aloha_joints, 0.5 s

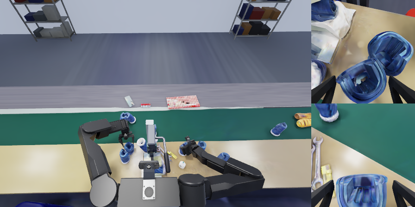R joints -33 74 69 -122 -65 -20 22, 365 -272 130, 64 35 -69, 50 -87 2, 81. L joints 89 -30 -120 80 -36 -52 80, 377 179 139, -68 -20 -71, -28 96 0, 75. Camera -115 -26 1227, 64 -2 -77, -3 -100 0
[1.554, -0.517, -2.096, 1.401, -0.632, -0.908, 1.392, 0.75, -0.577, 1.286, 1.197, -2.130, -1.130, -0.353, 0.393, 0.81]

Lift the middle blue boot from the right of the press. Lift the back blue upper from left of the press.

[1.554, -0.517, -2.094, 1.401, -0.632, -0.908, 1.392, 0.30, -0.582, 1.286, 1.194, -2.129, -1.132, -0.350, 0.394, 0.26]
